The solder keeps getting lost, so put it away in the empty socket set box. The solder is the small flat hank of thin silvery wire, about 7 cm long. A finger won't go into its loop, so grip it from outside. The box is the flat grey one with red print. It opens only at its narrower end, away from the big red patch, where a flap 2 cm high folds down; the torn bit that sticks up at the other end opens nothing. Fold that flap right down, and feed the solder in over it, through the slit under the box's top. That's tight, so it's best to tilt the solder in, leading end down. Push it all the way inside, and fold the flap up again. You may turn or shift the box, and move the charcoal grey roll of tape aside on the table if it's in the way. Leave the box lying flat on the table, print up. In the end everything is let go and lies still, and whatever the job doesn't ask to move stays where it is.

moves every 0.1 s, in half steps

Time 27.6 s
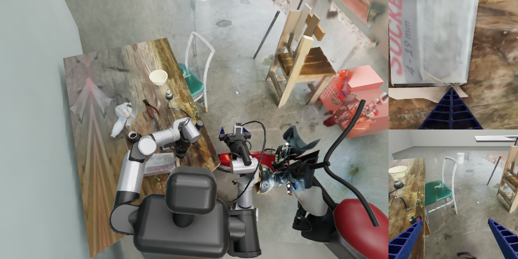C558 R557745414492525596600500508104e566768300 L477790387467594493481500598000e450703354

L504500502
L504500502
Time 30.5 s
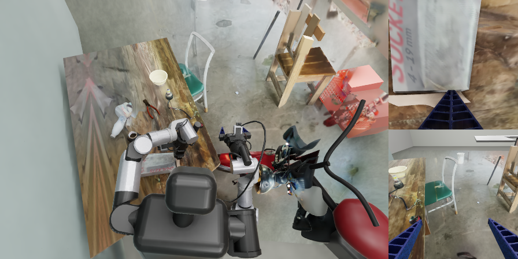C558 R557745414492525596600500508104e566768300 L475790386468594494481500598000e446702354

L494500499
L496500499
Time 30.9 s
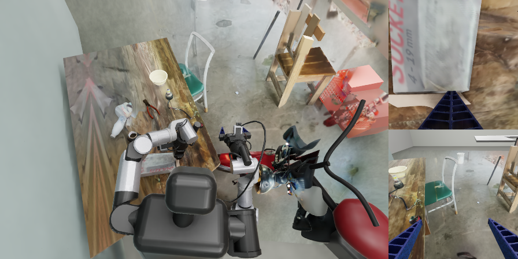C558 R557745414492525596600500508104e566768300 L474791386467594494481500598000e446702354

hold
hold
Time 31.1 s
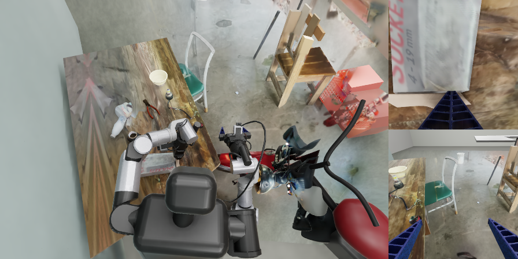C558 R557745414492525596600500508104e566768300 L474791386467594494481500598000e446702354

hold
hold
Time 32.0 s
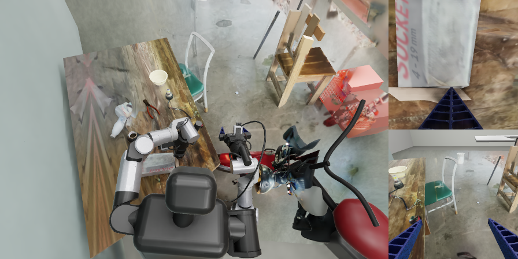C558 R557745414492525596600500508104e566768300 L476788386466594493481500598000e448701354

L559480495
L556500487
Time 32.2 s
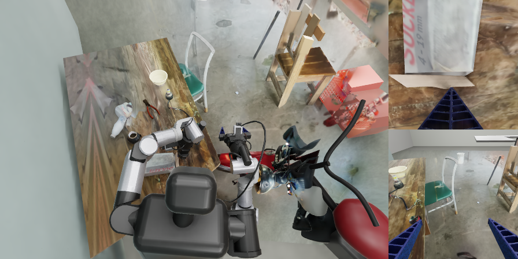C558 R557745414492525596600500508104e566768300 L482787385466594493481500598000e453702353

L544514487
L525520491
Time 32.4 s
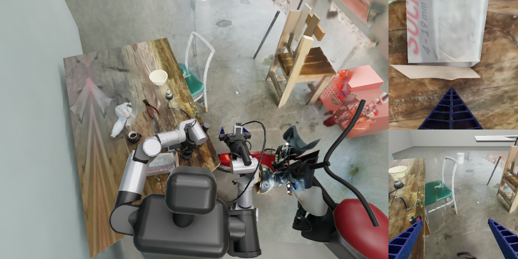C558 R557745414492525596600500508104e566768300 L485789383467594493481500598000e456703353

L507520495
L492508499
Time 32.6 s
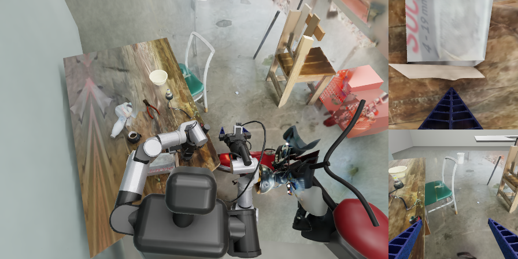C558 R557745414492525596600500508104e566768300 L485791382467594493481500598000e455704353

L486498498
L484488500
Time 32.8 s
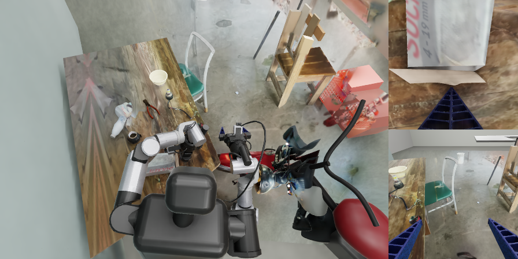C558 R557745414492525596600500508104e566768300 L483790382466594493481501598000e453703353

L486484498
L488484500
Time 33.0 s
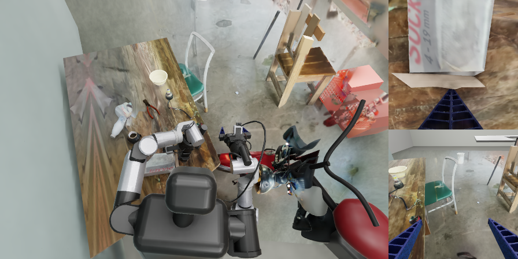C558 R557745414492525596600500508104e566768300 L481789382466594493481500598000e451702353

L490488501
L492490499
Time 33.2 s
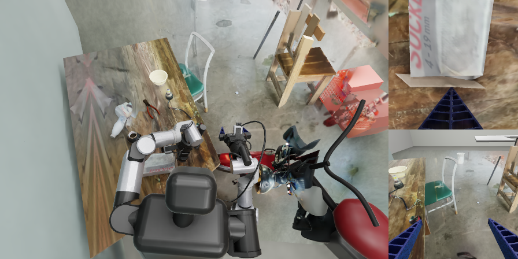C558 R557745414492525596600500508104e566768300 L480788381466594493481500598000e449701354

L496492499
L496494501e496486499
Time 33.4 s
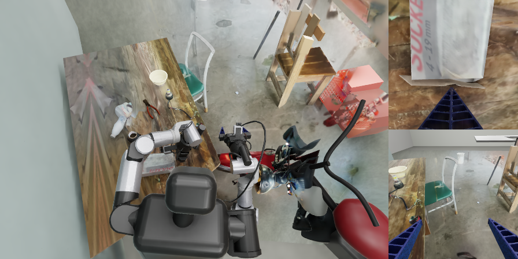C558 R557745414492525596600500508104e566768300 L479788381466594493481501598000e448700354

L494496501
L492494503
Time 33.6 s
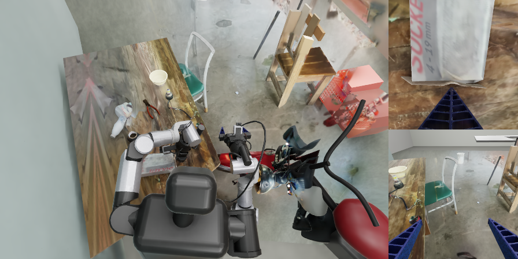C558 R557745414492525596600500508104e566768300 L478788381467594493481501598000e447699354

L494496501
L498496504
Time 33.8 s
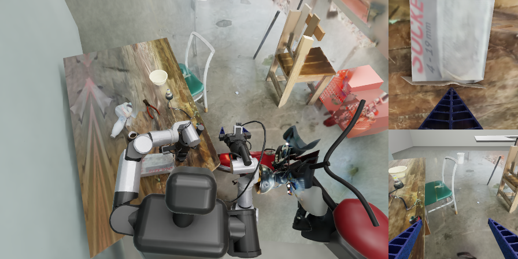C558 R557745414492525596600500508104e566768300 L477788381467594493481501598000e446699354

L499496504
L501496504
L501496504
L502496502
L502496502
L502498502
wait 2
L518474504500500500514
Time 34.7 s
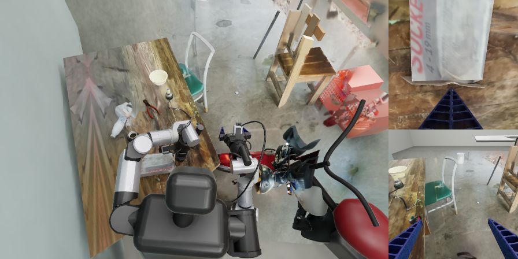C558 R557745414492525596600500508104e566768300 L477787381467594493481500598002e447698354

L531450508500500500511
L543422508500500500540
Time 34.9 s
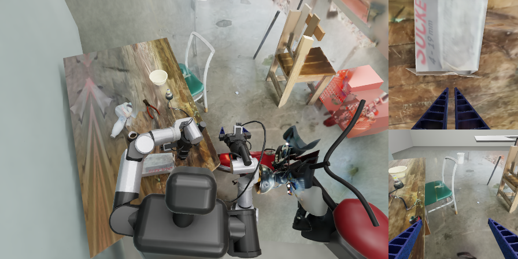C558 R557745414492525596600500508104e566768300 L481781382466594493481500598018e450696353

L543404508500500500540
L530438506500500498536
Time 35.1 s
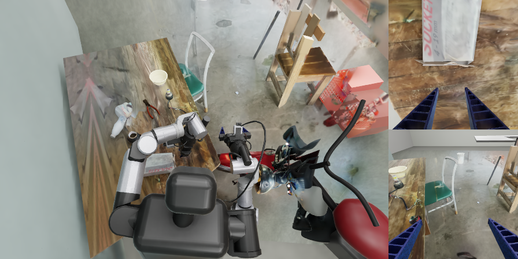C558 R557745414492525596600500508104e566768300 L485772383467594493481500598049e453693352

L512482502500500498516
L500502498500500500505
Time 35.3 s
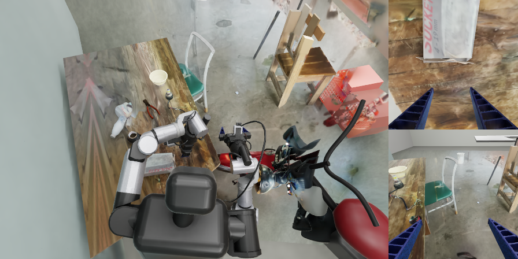C558 R557745414492525596600500508104e566768300 L485770383467594493480500598059e454692352

L500504498
hold
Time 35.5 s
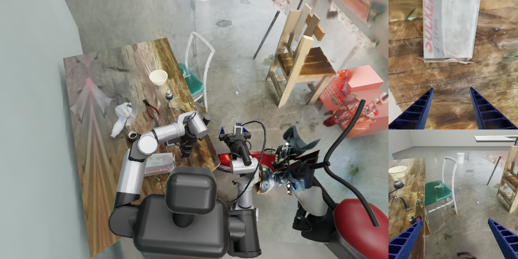C558 R557745414492525596600500508104e566768300 L485770383467594493481500598059e454692352

hold
hold
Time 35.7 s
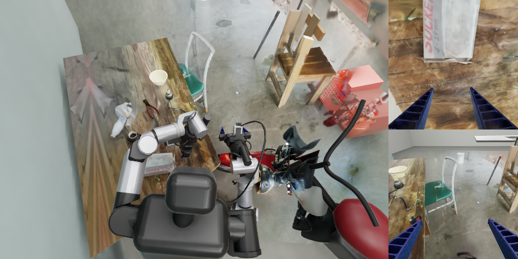C558 R557745414492525596600500508104e566768300 L485770383467594493480500598059e454692352

hold
hold
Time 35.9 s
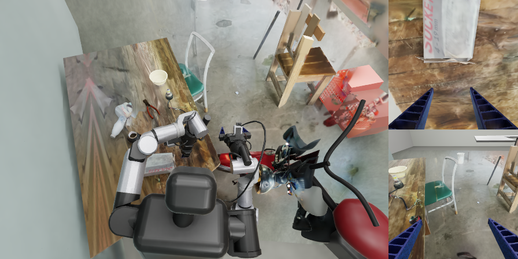C558 R557745414492525596600500508104e566768300 L485771383467594493480500598059e454692352

hold
hold
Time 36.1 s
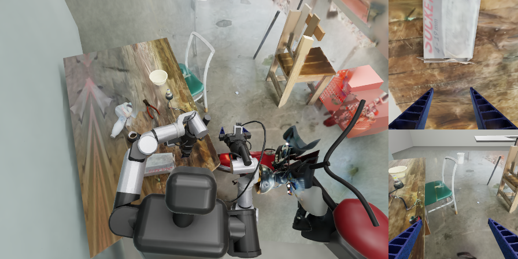C558 R557745414492525596600500508104e566768300 L485771383467594493480500598059e454692352

hold
hold
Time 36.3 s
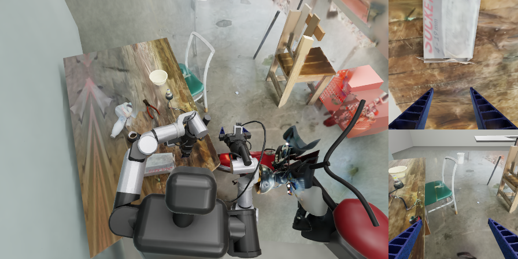C558 R557745414492525596600500508104e566768300 L485771383467594493481500598059e454692352

hold
hold
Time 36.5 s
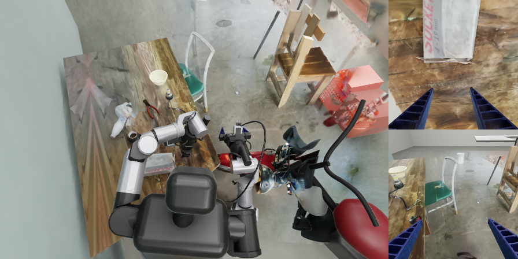C558 R557745414492525596600500508104e566768300 L485771383467594493480500598059e454692352

hold
hold
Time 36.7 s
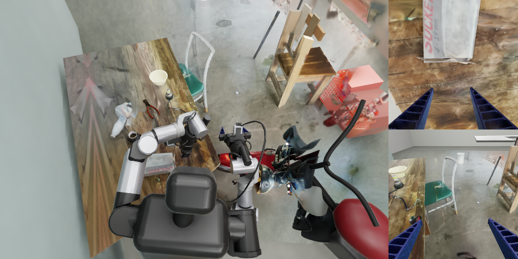C558 R557745414492525596600500508104e566768300 L485771383467594493480500598059e454692352

done
